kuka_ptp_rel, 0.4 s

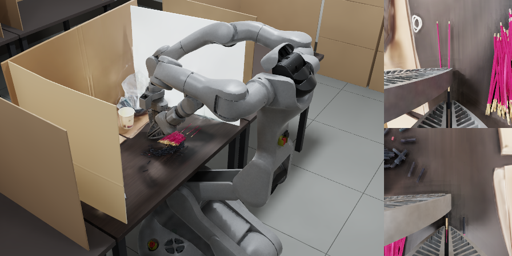R joints 17 4 -149 -51 77 -23 52, 589 -29 24, -1 10 -99, 100 0 -1, 1. L joints -12 3 128 -97 -95 58 45, 581 15 25, 68 8 -73, -73 6 -68, 3. Camera -581 1275 1230, 49 -67 -56, -81 -59 0

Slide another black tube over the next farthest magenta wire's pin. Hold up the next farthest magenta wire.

R: GRIP(0.0)
L: PTP_REL {A1 -0.70, A2 -1.16, A3 1.05, A4 0.58, A5 -0.77, A6 -1.17, A7 -0.42}
L: GRIP(0.4)
